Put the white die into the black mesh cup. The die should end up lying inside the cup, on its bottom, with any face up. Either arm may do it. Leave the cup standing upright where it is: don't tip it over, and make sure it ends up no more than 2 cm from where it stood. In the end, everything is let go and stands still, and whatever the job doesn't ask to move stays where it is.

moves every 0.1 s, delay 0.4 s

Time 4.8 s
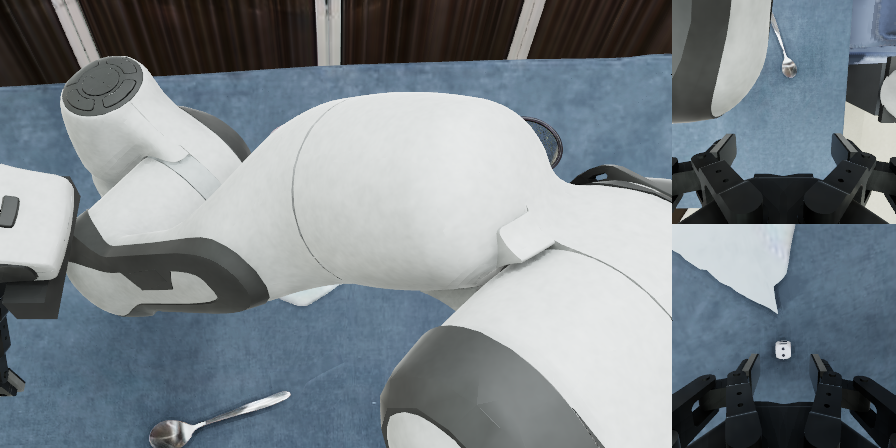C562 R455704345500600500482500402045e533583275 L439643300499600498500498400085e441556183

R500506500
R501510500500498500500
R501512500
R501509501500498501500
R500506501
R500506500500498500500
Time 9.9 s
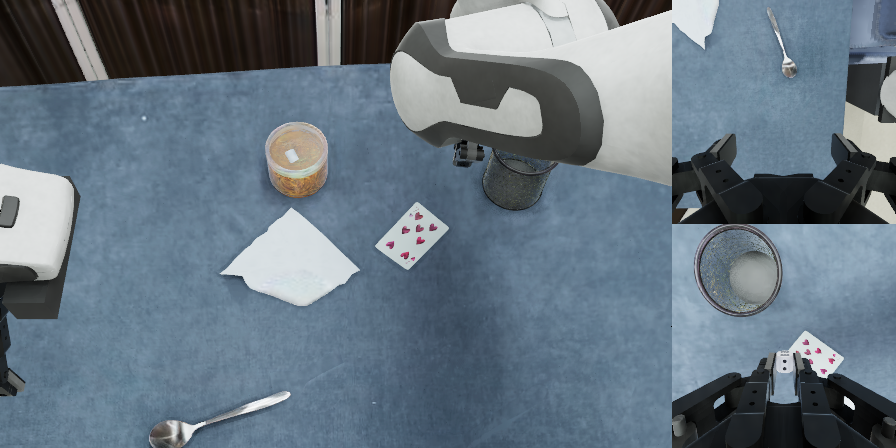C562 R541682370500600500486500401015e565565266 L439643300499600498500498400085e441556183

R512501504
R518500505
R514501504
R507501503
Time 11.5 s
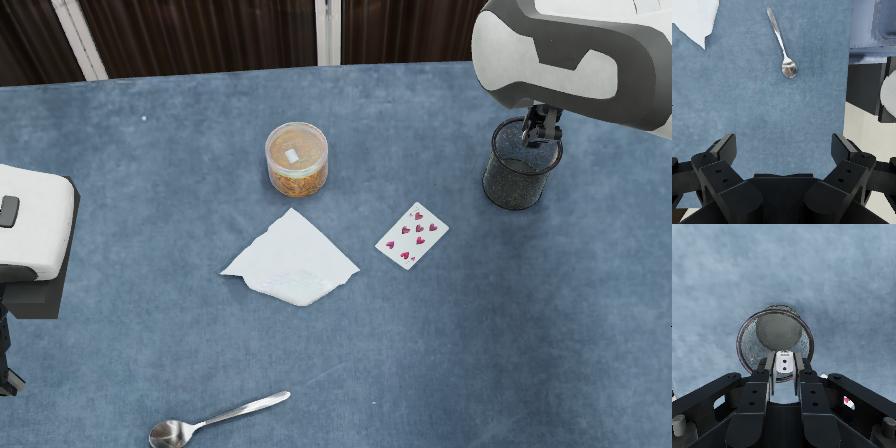C562 R561682376500600500486500401015e570567268 L439643300499600498500498400085e441556183

R505512510
R505520509
R503523505
R500520501
R500516501
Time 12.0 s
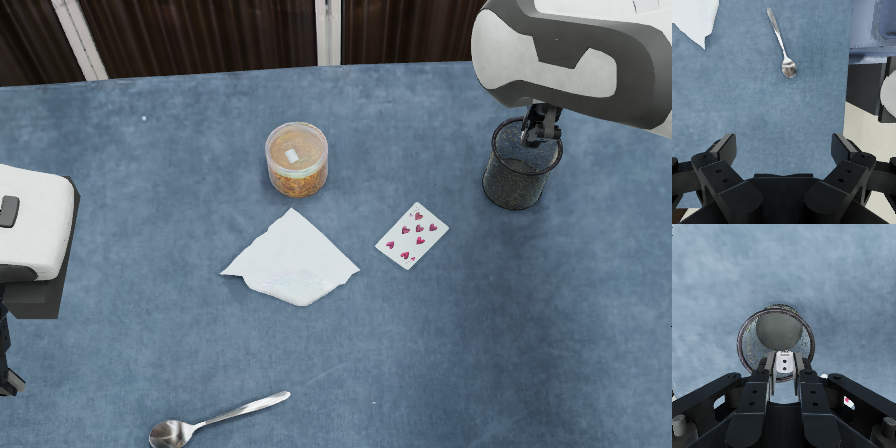C562 R562684377500600500486500401015e571568270 L439643300499600498500498400085e441556183

R501513500
R501508500
R501506500
R500506500
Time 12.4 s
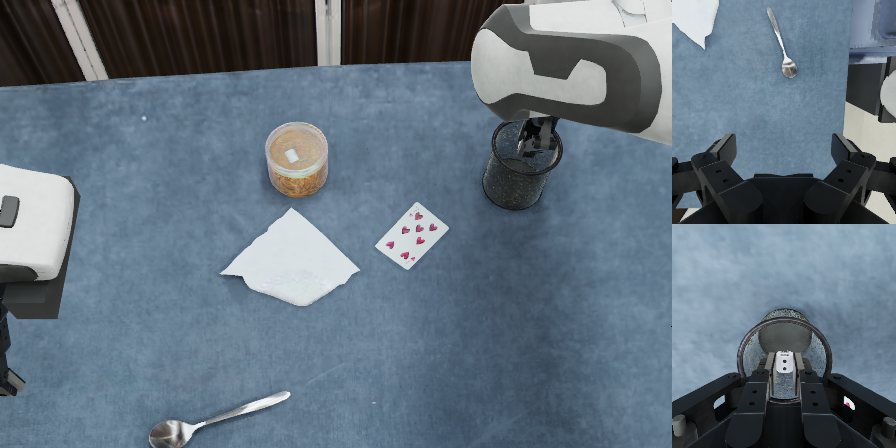C562 R563692378499600500486500401015e572572274 L439643300499600498500498400085e441556183

R500508500
R501509500
R501507501
R500507501
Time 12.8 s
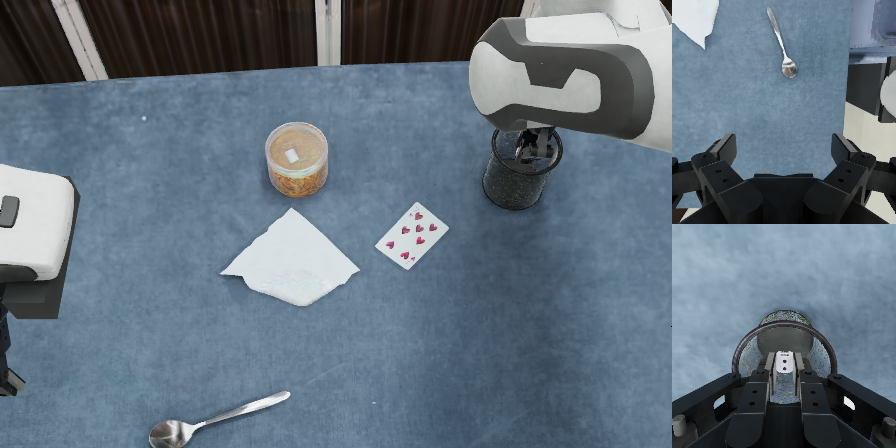C562 R563695378499600500486500401015e572573276 L439643300499600498500498400085e441556183

R500505500
R500502500
hold
hold
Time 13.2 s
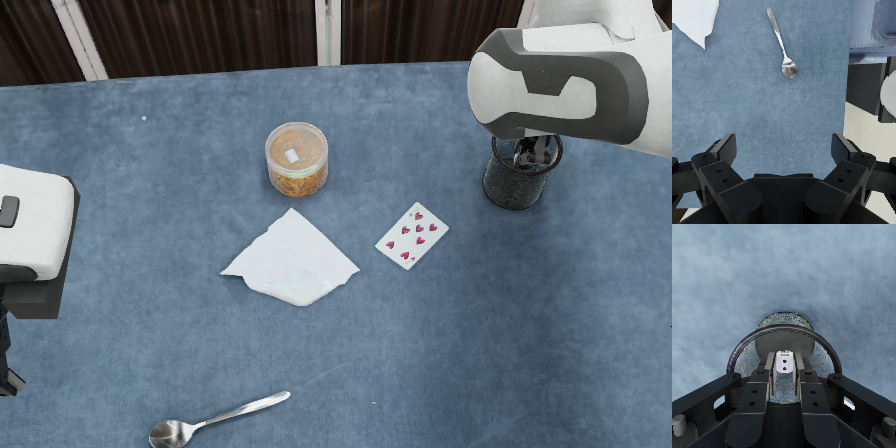C562 R563698378499600500486500401015e572575277 L439643300499600498500498400085e441556183

hold
hold
hold
hold
R500500500500500500514
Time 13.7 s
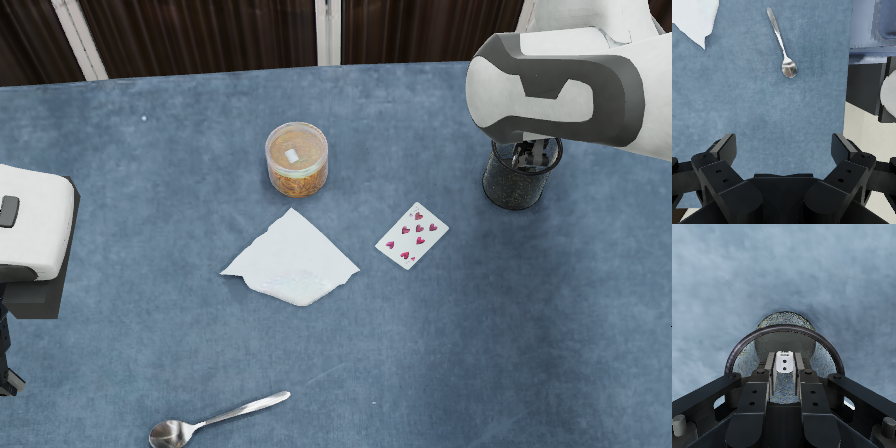C562 R563699378500600500486500401015e572575277 L439643300499600498500498400085e441556183

hold
hold
R500499500500500500496
R500482500
R500465500
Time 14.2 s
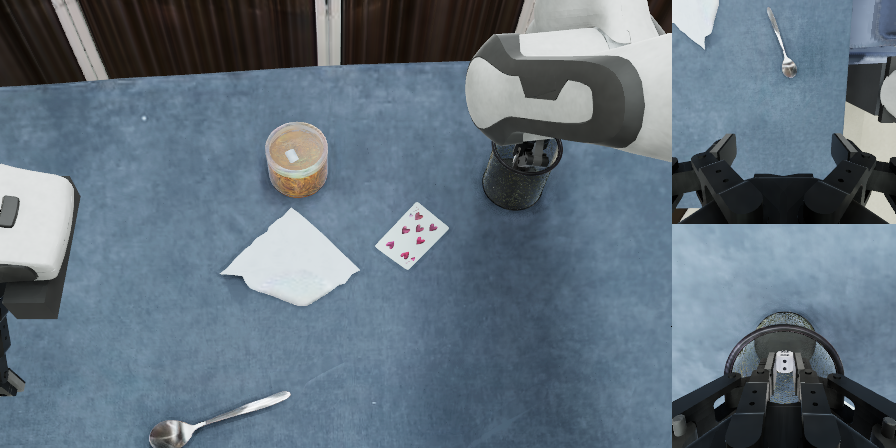C562 R563699378500600500486500401021e572575277 L439643300499600498500498400085e441556183

R500451499
R499452499
R500461499499500501533
R500466500499500501533
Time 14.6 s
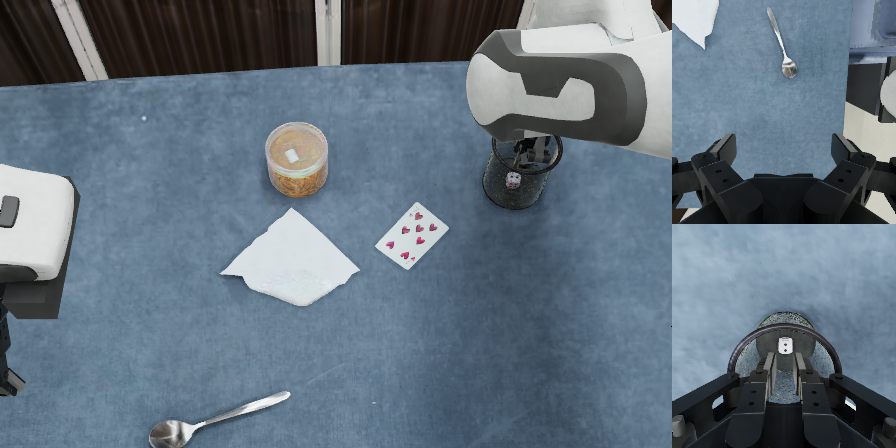C562 R563692379501600501486501401017e571572274 L439643300499600498500498400085e441556183

R499474499499499501540
R499480500499499501540
R499492499499500501540
R499499500500500501537
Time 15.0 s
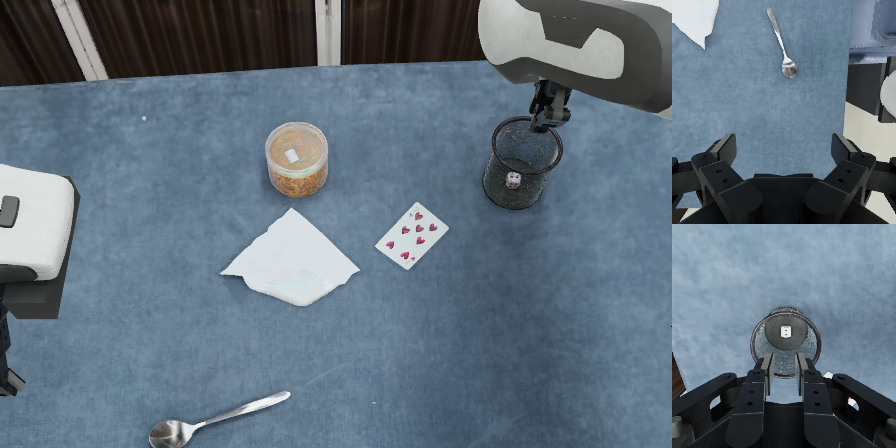C562 R563674379500600500485500401030e570566268 L439643300499600498500498400085e441556183

R499502500500500500528
R499501500500500500519
R500500500500500500510
hold
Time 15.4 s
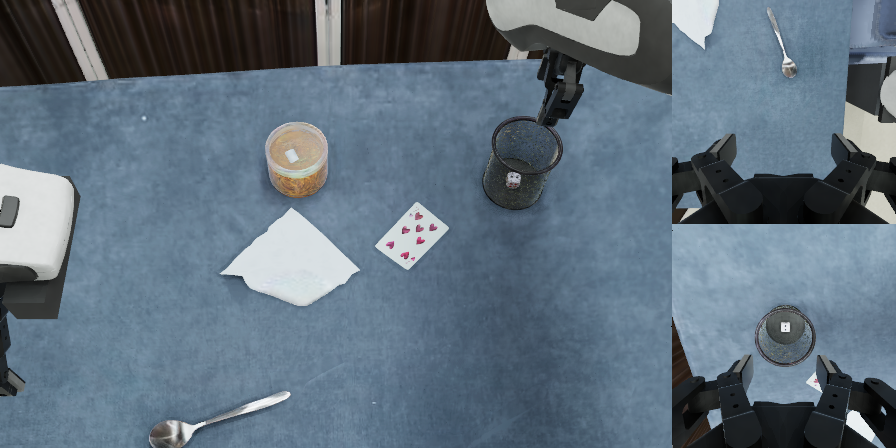C562 R563669378500600500486500401066e570565266 L439643300499600498500498400085e441556183

hold
hold
hold
hold
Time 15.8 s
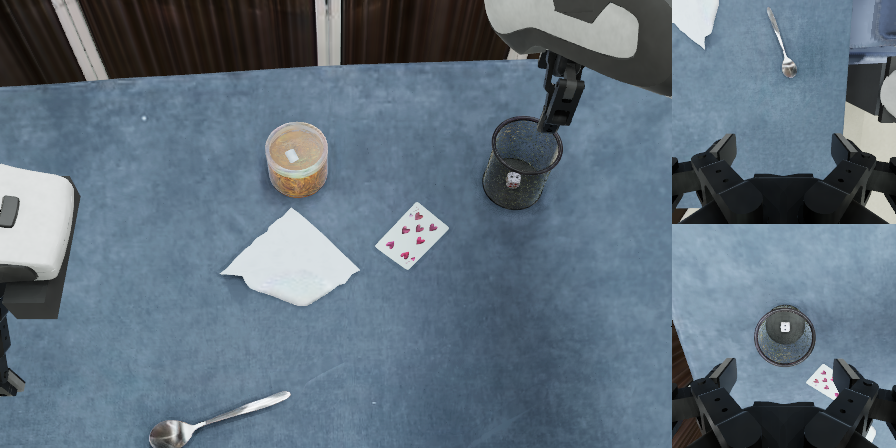C562 R563669378500600500486500401085e570565266 L439643300499600498500498400085e441556183

hold
hold
hold
hold
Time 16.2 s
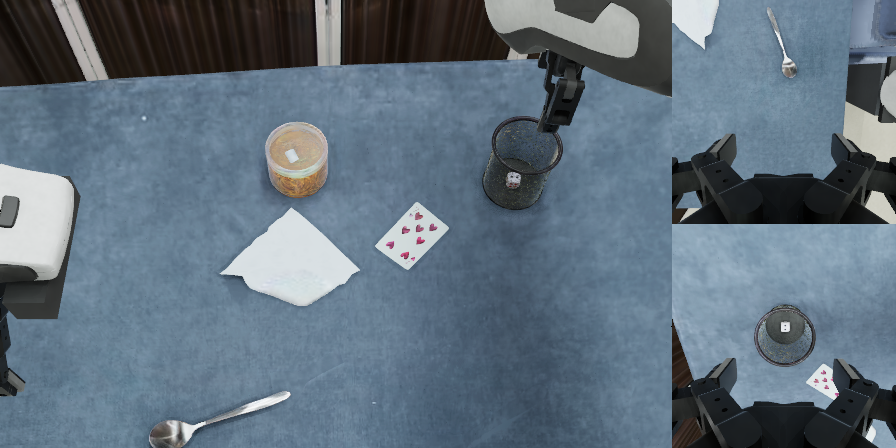C562 R563669378500600500486500401085e570565266 L439643300499600498500498400085e441556183

hold
hold
hold
hold
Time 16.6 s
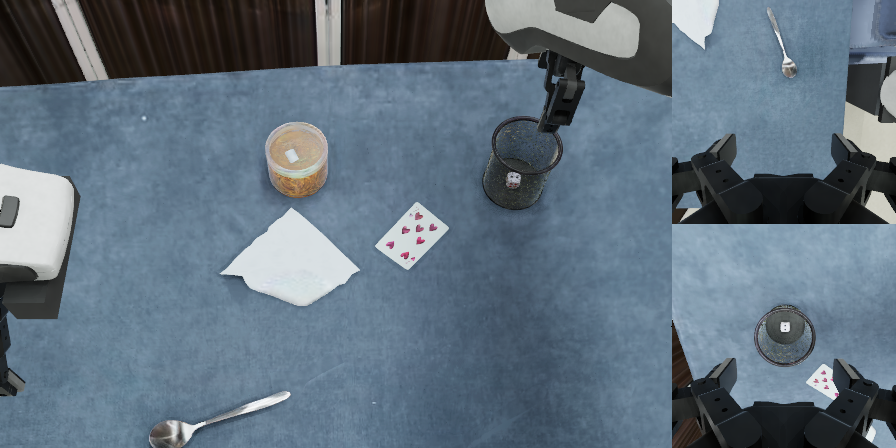C562 R563669378500600500486500401085e570565266 L439643300499600498500498400085e441556183

done
